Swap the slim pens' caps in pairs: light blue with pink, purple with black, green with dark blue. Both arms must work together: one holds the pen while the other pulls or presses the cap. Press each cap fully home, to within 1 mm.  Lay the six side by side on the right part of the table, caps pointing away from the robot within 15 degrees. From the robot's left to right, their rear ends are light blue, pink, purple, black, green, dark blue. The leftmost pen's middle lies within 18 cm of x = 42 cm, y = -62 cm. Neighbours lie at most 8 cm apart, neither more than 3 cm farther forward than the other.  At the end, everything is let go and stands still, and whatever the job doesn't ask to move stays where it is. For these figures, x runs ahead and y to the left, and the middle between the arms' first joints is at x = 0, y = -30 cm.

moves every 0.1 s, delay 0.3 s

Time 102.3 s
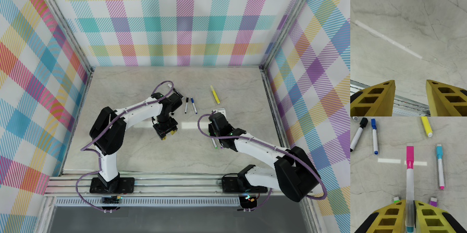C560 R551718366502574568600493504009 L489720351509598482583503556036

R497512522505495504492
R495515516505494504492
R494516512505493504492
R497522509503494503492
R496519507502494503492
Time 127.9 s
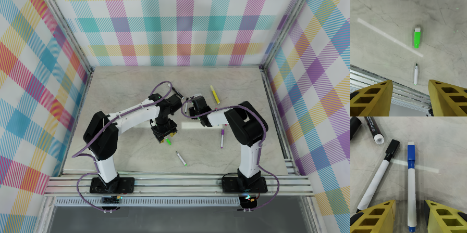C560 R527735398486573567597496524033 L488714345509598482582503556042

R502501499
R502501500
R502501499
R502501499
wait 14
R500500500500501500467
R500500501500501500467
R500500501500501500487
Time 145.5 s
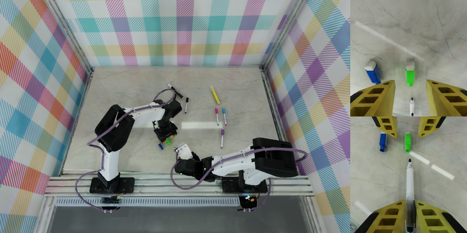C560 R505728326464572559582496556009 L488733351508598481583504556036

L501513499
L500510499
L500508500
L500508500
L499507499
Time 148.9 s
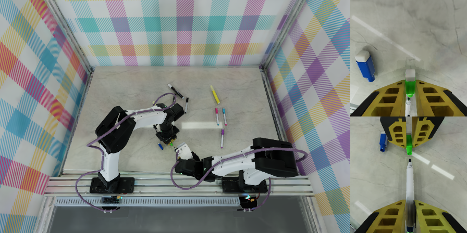C560 R505728326464572559582496556009 L491734348509598482578504563010

L500485500
L501489500
L502494501
L502498501
L503499502
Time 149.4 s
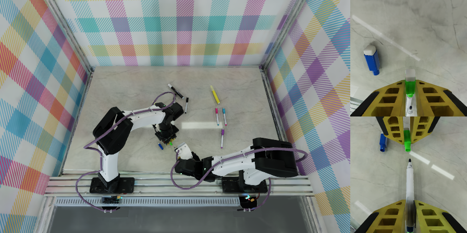C560 R505728326464572559582496556009 L490731347510598482578504563010

L503499502
L502499502
hold
hold
hold
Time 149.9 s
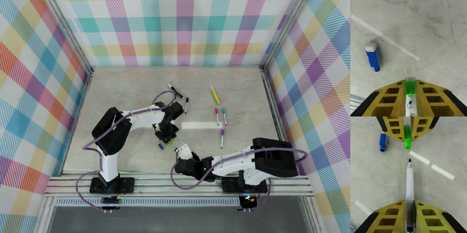C560 R505728326464572559582496556009 L490730347510598483578503563010

L502501498
L504501496500501500491
L505501494
L506501492501502500491
L505501494
L503501496
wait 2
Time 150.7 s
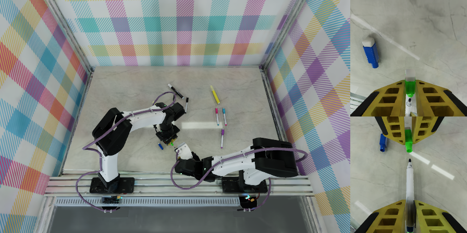C560 R505728326464572559582496556009 L492730346510598482578503562010

hold
L502500497500501500490
L504500495500502500490
L504499494
L505499494500503500490
L505500493500503500490
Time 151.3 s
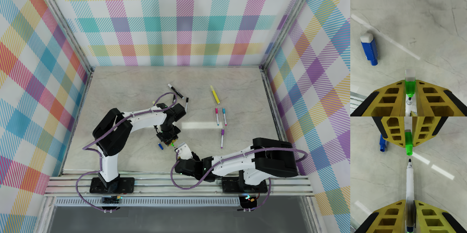C560 R505728326464572559582496556009 L493730345510598482579503562010

L504500494500503500490
L503500496
L501500498
hold
hold
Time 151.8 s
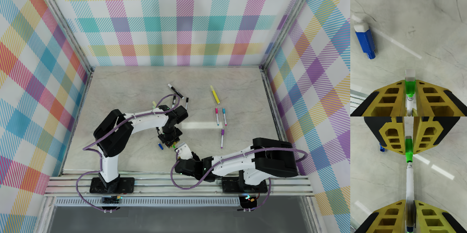C560 R505728326464572559582496556009 L494730342509598482581503559010

L502500498500502500490
L503500497501504500490
R499499501501500501492 L506500493499504499490
R498498503502500502492 L508499489498503498490
R497497504503500502492 L509500488497502497490
R497496505504500503492 L510499486495502497490
R496495506504501503492 L511499484494502496490
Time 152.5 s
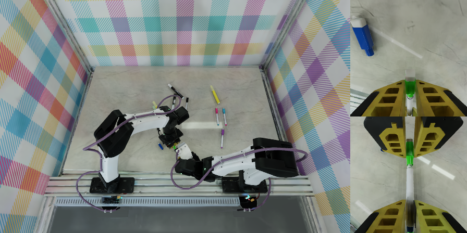C560 R505728326463572558582496557009 L495730341509598482582503558010

R495495507505501504492 L512499482493501495490
R494494508505501504492 L514499480493502495490
R493493508506501504492 L516499477492502494490
R493492509506502504492 L516499476491502494490
R493492509505502505492 L516499477491502493490
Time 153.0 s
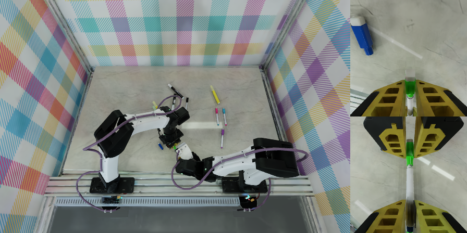C560 R505728326463572559582496558009 L495730341509598482582503558010

R493492509505502505492 L516499477491502493490
R493492509505502505492 L516499477491503493490
R493492508505502505492 L516499477491503493490
R493492508505503505492 L516499477491503493490
R493492509505503505492 L516499478491503493490
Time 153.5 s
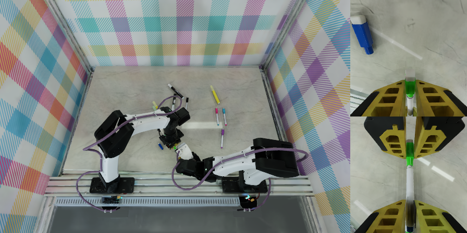C560 R505728326462572559581495558009 L495730341508598483581503558010

R493492509505503505492 L515499478491503493490
R493492508505503505492 L515499478491502493490
R493492508505503505492 L514499479491502493490
R493492508505503505492 L513499481491502493490
R492492508505503505492 L513499481491502493490
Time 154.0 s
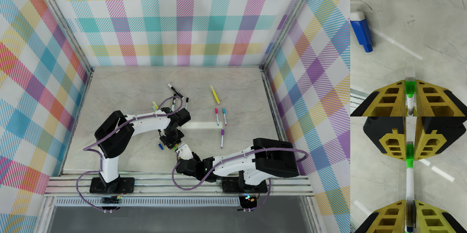C560 R505728326462572559581495558009 L496730340508598483581503558010

R495495504501503503492 L505499493495502496490
R498499500498503501492 L497499506499502499490
R498499500498502500492 L497499505499502499528
R498499500 L498499504499502499528
R498498500 L498499503499502499521
R495497500 L497499505
R494496501499502503492 L496500506
R493495501499502503492 L496500507
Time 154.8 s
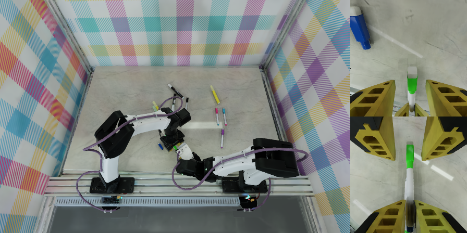C560 R506729326464573559581494558009 L497730339509598482582503557036

R493495501499501503492 L493493510
R494497501 L491486513
R501500495 L487482517
R505501491 L484479519
R508501486 L481478520
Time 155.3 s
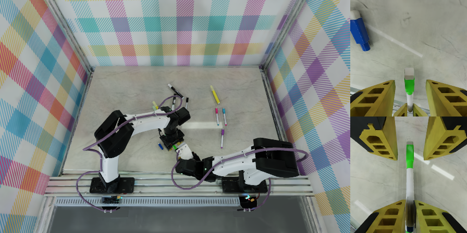C560 R505728326463572558582496557009 L496729341510598481583502556036

R511501484 L480477519
R521495493502502499492 L480488509
R531490505502504498492 L480500499
R540485515503506496492 L480509491500502502500
R544483519503507495492 L479515489500501503500
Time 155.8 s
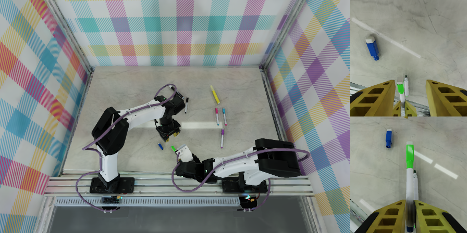C560 R505727322461573556582499557009 L492722350511598482582501557036

R548486520503506493492 L482517493
R541496513502503491492 L489513500
R542501512501502490492 L489513501503500499500
R544504513500502490492 L488514501504500499500
R548502516500502491492 L485516499503500499500
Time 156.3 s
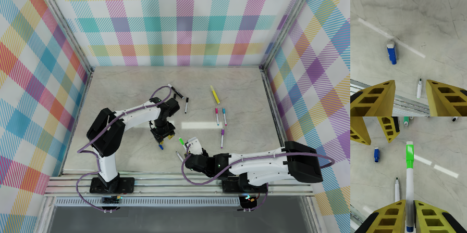C560 R515716328462570561587504549009 L485724346508597479583505556036

R536504509500500492492 L490512500503500499500
R533510507499498492492 L492511502504500499500
R536515508498499491492 L493511501504501499500
R544516514498501492492 L490512499503500500500
R531513508499499494492 L492510501503500500500
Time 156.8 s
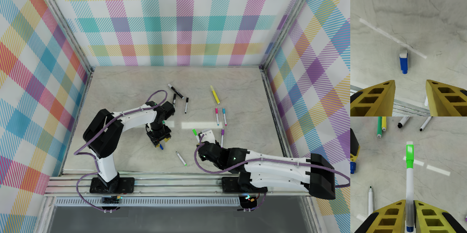C560 R528711336469569565591502541009 L481728344508597479583505556036

R528513507499497494492 L494507503503500500500
R529513509498496494492 L497505503504500500500
R537512514498499495492 L497504503503500500500
R525511508498496496492 L496504502
R520512506498494496492 L496504502
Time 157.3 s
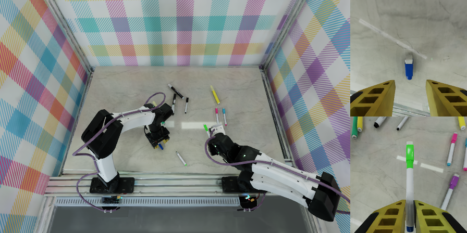C560 R543712343477571567595500532009 L479731343509597479583504556036

R521512508498494497492 L496503502
R530511514499497498492 L498502502
R519509511500495499492 L499501502
R514506514502493499492 L499501502
R515504518503493500492 L498501501
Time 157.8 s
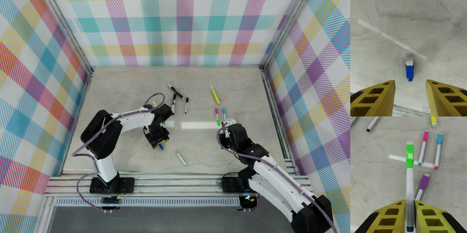C560 R559714349487573567598498522009 L479731343510598480583503556036

R526504523503497500492
R517500520505495500492
R514495524507494500492
R518491528508495500492
R528488533509498499492
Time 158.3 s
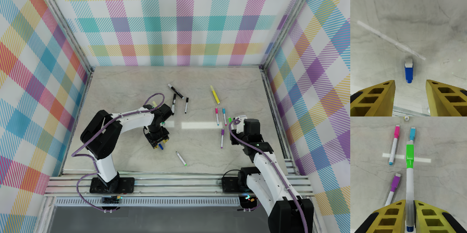C560 R573717354493576564599498513009 L479731344510598481583503556036

R520484531510496498492
R520485531510495498492
R523486532510496498492
R532488535509499498492
R523488530509497498492
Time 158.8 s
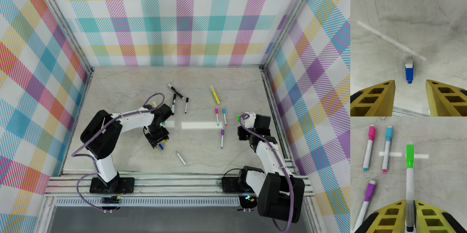C560 R583720359495578562600500508009 L478732344509598481583503556036

R523488530510497497492
R526488531509498497492
R534491534508500497492
R525490528508499497492
R522499526508497497492
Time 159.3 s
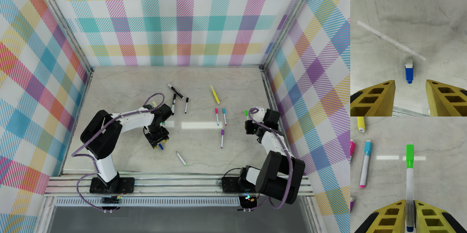C560 R595720367499577564600500502009 L478732344509598481583503556036

R519509524507496497492
R516509521506496498492
R511510519507496497492
R508507519509495496492
R507511519509494496492
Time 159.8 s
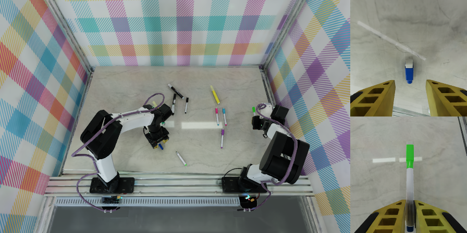C560 R605723373502577563600501496009 L478732344509598481583503556036

R505511514507495497492
R503509511507495497492
R500508509506495497492
R499510506505495498492
R497512504504495499492
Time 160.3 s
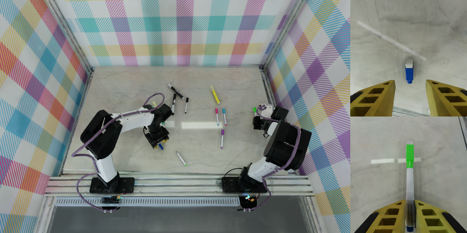C560 R609729377503576565600500496009 L478732344509598481583503556036

R496512502503495499492
R495509501503495499492
R495509501503495499492
R495511500503495499492
R494511500503495499492
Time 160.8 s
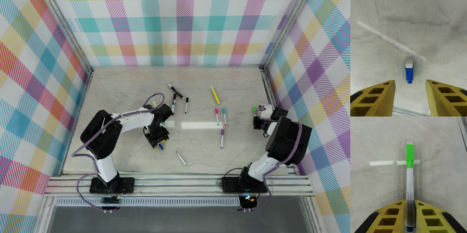C560 R611732379504575566600498496009 L478732344509598481583503556036

R494508499503495499492
R494504500503495499492
R494503500503495499492
R494504500503495500492
R494504500502495500492
